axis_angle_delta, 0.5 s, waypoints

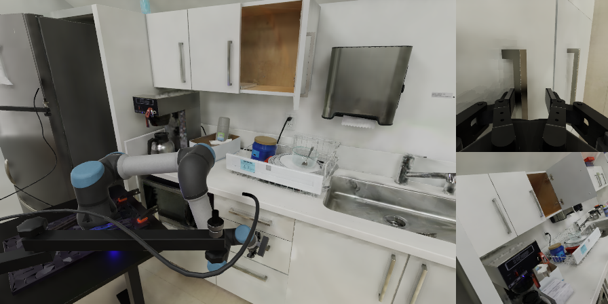R 606 -392 -282, 59 17 -79, -76 -21 -61, 40. Camera -196 -978 657, 66 66 -37, 71 -71 0

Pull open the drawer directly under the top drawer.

position: -3.3 -1.1 0.1; rotation: -0.78 -0.61 0.13 0.3; gripper: 4.0
